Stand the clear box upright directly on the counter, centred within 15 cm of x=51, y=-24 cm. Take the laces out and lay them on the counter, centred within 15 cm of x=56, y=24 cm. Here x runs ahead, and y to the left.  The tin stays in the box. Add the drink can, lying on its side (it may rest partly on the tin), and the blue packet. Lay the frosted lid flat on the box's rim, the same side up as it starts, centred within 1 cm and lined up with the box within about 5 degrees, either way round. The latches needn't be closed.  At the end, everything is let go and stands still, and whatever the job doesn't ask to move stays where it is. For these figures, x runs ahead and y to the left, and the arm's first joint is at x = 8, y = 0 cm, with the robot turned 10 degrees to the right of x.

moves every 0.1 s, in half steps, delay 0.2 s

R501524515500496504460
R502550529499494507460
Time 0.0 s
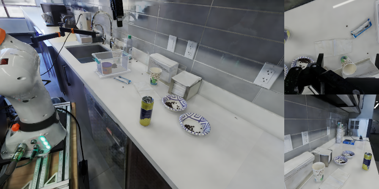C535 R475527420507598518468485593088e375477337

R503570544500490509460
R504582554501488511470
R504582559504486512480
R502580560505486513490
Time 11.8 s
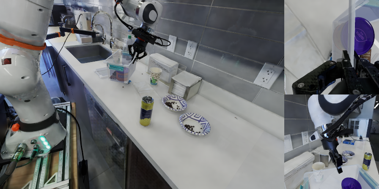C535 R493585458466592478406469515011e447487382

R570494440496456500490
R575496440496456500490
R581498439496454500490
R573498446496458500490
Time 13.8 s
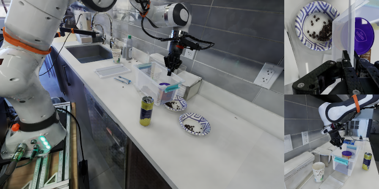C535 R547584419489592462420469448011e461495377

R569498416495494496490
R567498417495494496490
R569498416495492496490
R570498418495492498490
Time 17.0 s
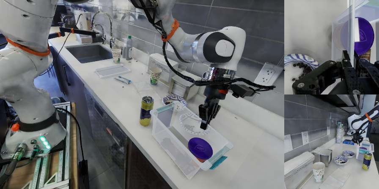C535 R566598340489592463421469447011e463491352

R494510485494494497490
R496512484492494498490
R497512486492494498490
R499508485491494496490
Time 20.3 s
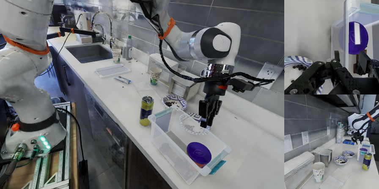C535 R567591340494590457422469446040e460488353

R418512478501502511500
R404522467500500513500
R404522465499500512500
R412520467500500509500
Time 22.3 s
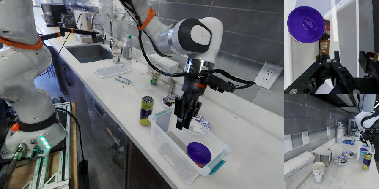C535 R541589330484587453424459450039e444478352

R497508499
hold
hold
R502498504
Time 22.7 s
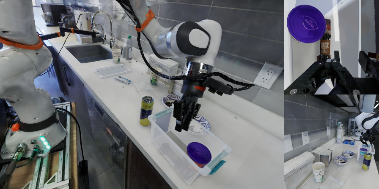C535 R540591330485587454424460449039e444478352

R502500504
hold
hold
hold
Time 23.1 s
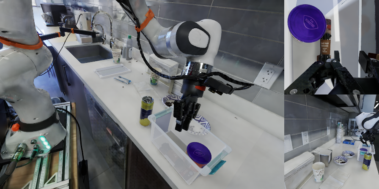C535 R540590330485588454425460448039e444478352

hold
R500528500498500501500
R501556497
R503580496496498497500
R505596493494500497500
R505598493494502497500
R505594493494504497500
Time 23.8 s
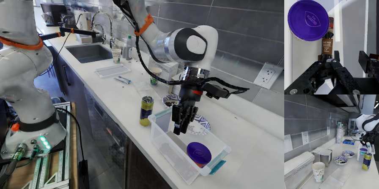C535 R540598330486587454426460446039e447479351

R504586491495504496500
R503578489495504496500
R504554491495504496500
R504546491495506496500
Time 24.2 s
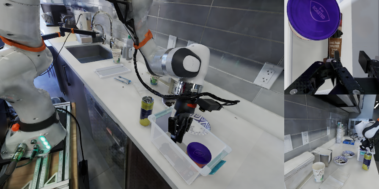C535 R539611330486587453427459446039e452482351

R505542493495506496500
R504538491495506496500
R504538491495504496500
R505536493495504496500
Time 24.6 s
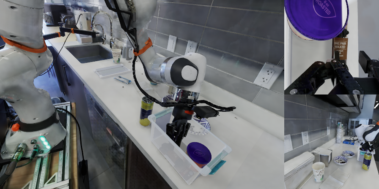C535 R539617329486587453426459446039e455484351

R503532494495504496500
R503530494496506497500
R503530494496506497500
R505530493495506496500
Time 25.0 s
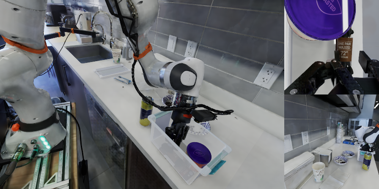C535 R539621329487587453426460446039e457486351

R505526493494504497500
R505520493494504497500
R505514493494504497500
R505510493495506496500
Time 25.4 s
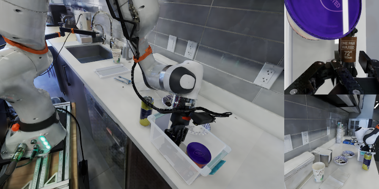C535 R539623329487587453426459446039e458487350

R505508493496506497500
R506508494496506497500
R506508494496504497500
R505508497
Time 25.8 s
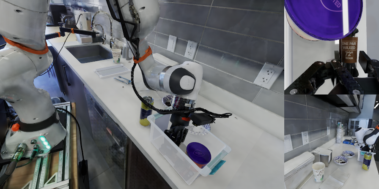C535 R539624329487587453425460447039e459487351

R506504499
R504502500
hold
hold
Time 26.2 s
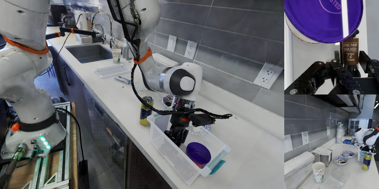C535 R539624328487587452424460448039e459488351

hold
hold
hold
R498500501500500500460
R498500501500500500460
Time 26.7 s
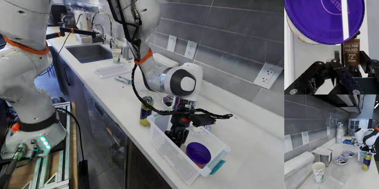C535 R540624328487587452424460448039e460488351

R497502499500500500463
R496502500499500503474
R496502500501500502480
R496502500501500502480
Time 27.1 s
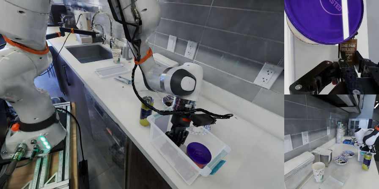C535 R540624328487586451424460448020e460488351

R496502500501500502480
R496502500
R496502500
R496502500
R496502502
R497490499
R500478496504500503490
R500468496513500511490
R498460496523500517490
R494454501531498524490
R491452505535498527490
R485452515537498528490
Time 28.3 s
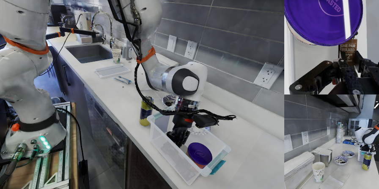C535 R540622327483589457426460446020e460488350

R480454522537498528490
R478454527539496527490
R478456532539496527490
R478456532542496528490
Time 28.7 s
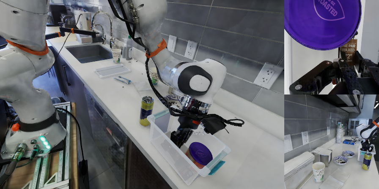C535 R539618328472592472430460440020e459488346

R483456532544496529490
R486458533545498530490
R489460531548498531490
R490464532548498531490
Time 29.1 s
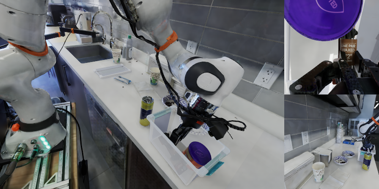C535 R535613331460591487435462434020e461489343

R490468537550496530490
R492474536542496523490
R493478538533496516490
R493480538529496512490
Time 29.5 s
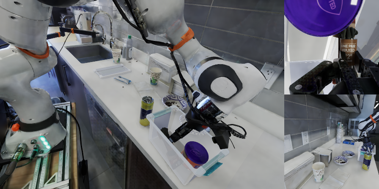C535 R533610333447585503440466428020e464493339

R494482540525496509490
R496482536521496505490
R499484528518498504490
R501482522515498503490
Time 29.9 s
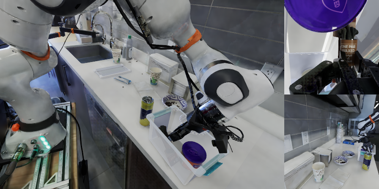C535 R532610335443582508442467426020e466495338

R500482521514498501490
R499482519514498501490
R499482519514498501490
R500484513512498501490
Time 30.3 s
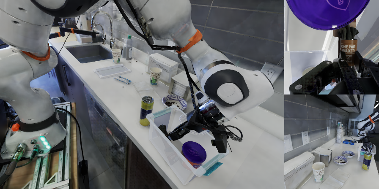C535 R532609336443582510442469425020e466496338

R501488506507498501490
R499494503
hold
hold
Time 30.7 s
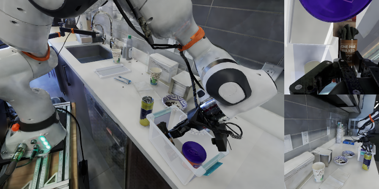C535 R532607338443581513443472423020e466496337

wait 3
R500472500
R501442502
R498418508493502495490
R492402515486502491490
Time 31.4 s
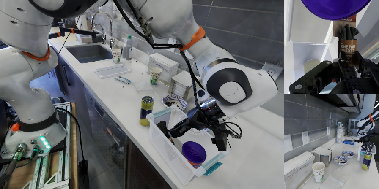C535 R532606338442580514443472423020e465495337

R480396531475504482490
R468398542463506477490
R453406552454508472490
R448414552447508469490
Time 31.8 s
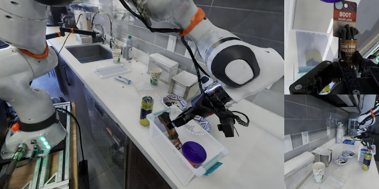C535 R532592342446584510441471425020e459489341

R442436558452506469490
R437456560457506471490
R445478542467506477490
R445494542471506479490
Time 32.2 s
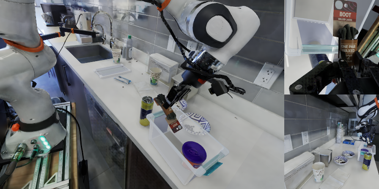C535 R527580353456590493436463432020e446479349

R449504545475506482490
R452508550477504483490
R449506558478504480490
R450504563478504480490
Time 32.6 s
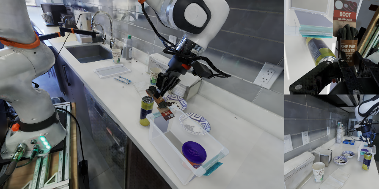C535 R519578363460590485433460437020e436474353

R450502560478504480490
R450502560478504480490
R451502562480504479490
R455504560480504479490
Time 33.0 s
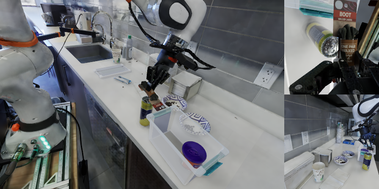C535 R511579375463591479431458440020e430473357

R455504560480504479490
R456504562480504479490
R459504560482504478490
R460506562482504478490
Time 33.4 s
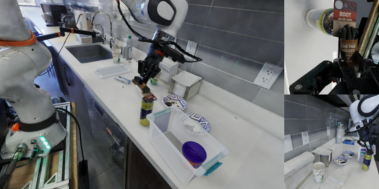C535 R503579387467590472429457444020e426472359

R460510562482502478490
R463512558483502480490
R463518558485502481490
R464524560488504481490
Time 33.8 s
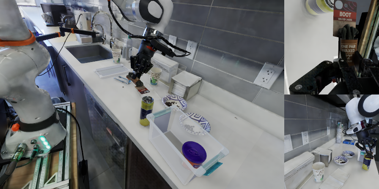C535 R496580398471589466427456447020e423471362

R469528557489504483490
R471540561490504485490
R473548564493504486490
R476552562493502488490
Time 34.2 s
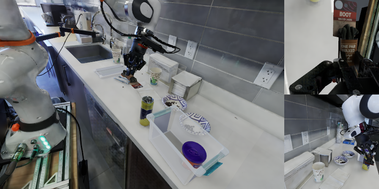C535 R488582408474589462425457450020e423472364

R476556562496502488490
R477560564496502488490
R480560565496502488490
R479560568499502489490
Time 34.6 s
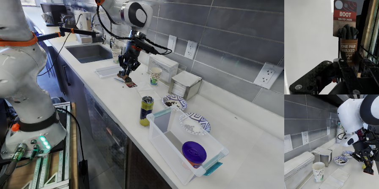C535 R482589418475588460425456450020e427473367

R479562572499502489490
R481558571499504489490
R479560572499504489490
R477562576500502491490
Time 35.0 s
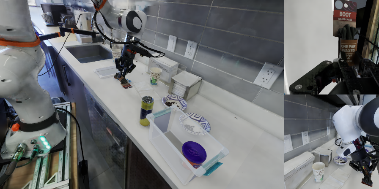C535 R476596427475588460425457451020e433476370

R478560575500502491490
R477562576500502491490
R476564578500502491490
R477562576500502491490
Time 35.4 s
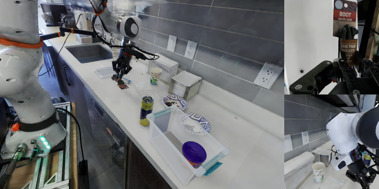C535 R470604437475588460425456451020e439480375

R483568566500502491490
R490568553500504491490
R497566542500504491490
R502558533500504491490
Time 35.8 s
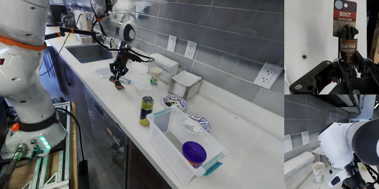C535 R465612445475588459425456451020e445485380

R507546526502502490490
R510540519501502488490
R513534516501502488490
R513532511501502488490
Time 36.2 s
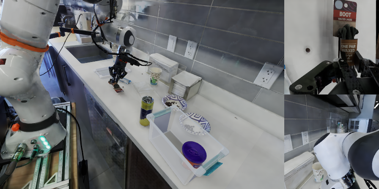C535 R463619449474588460425455451020e449489384

R515530510501502488490
R514530509501502488490
R514530509501502488490
R513528507501502488490
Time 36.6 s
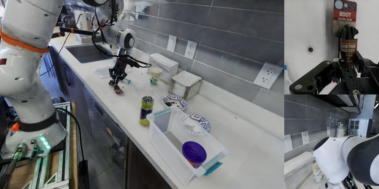C535 R464622449474588459425456451020e451491385

R513524507501500488490
R513518507501500488490
R512514510501500488524
R512510510501502488524
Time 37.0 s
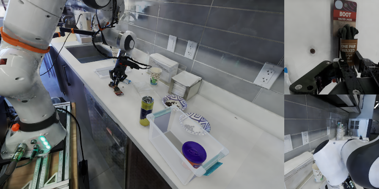C535 R464624449474588459425455451020e451492386

R514510509501502488524
R510508506500502491515
R505506502502500495506
R503504501
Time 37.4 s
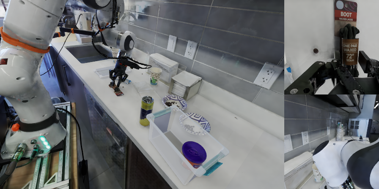C535 R465625450477589460423458452044e451492386

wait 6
R500502496
R500502496
R500502496
R500500496
R500500496
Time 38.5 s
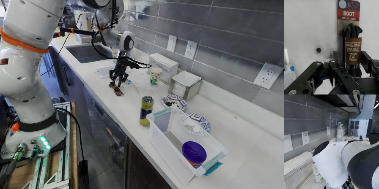C535 R465625451479589460422460452044e451492387

R500500496
R500500496
R500500496
R500500496
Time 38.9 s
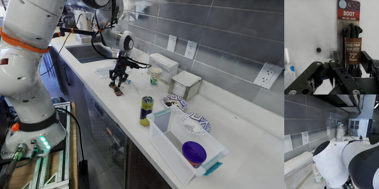C535 R465625450479589461422460452044e450491386

R500500496
R500500496
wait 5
R498474501
R501446502
R505424497497500499500
R507406492495500496500
R510402481492500493540
R514408470491500491540
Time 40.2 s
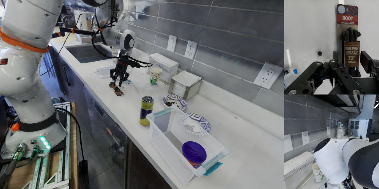C535 R468621449481590460421462452044e449489385

R520422453489502488540
R527434440485502485531
R535442429483504482521
R540446427482504478512
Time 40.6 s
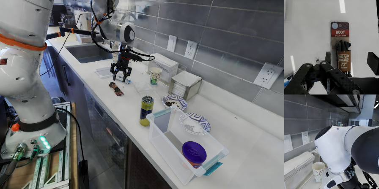C535 R472612444486589457418465454076e444484381

R542450426482504475500
R542450426482506474500
R542452426482506474500
R543452427482506474500
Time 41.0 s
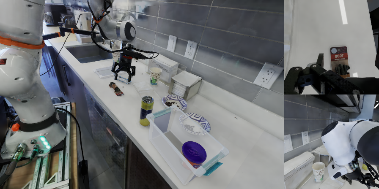C535 R480608432495586450415470457088e440481378

R543456427481506472500
R543458427479506473500
R543462427479506473500
R544464429479508473500
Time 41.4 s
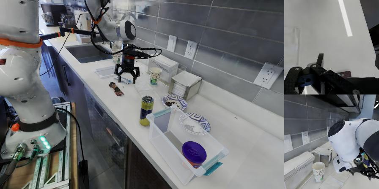C535 R488604421504582443411477461088e437479375

R547466430480508475500
R547468430482508474500
R547470430481508472500
R547472430479508473500
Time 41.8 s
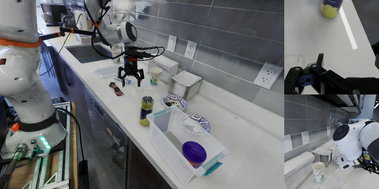C535 R496603409512575435408484464088e436478374

R543474436480506475500
R539476445481506476500
R534478457484506479500
R521480475489506483500
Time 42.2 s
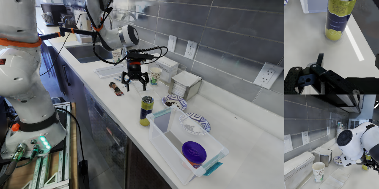C535 R503602398519567429406491467088e436478373

R518482483491506487500
R518484486491506487500
R519484488491506487500
R517486489492506489500
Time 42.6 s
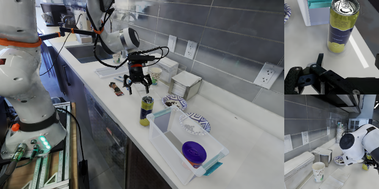C535 R506602392522563426406495468088e437478373

R516486492492504489500
R516486492493504490500
R517486493492504489500
R515486494493506490500
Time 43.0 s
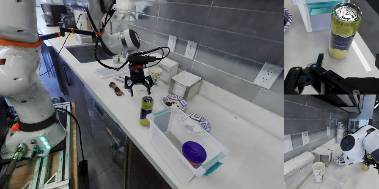C535 R508602389524561424405497468088e437478373

R511486499494506492500
R509486504494506492500
R506486508496504493500
R507486510496504493500
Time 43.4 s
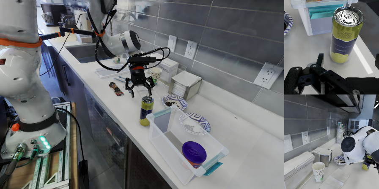C535 R509602387524559423405498468088e438478373

R506484511496504493500
R506484511496504493500
R507486512497504495500
R505490513
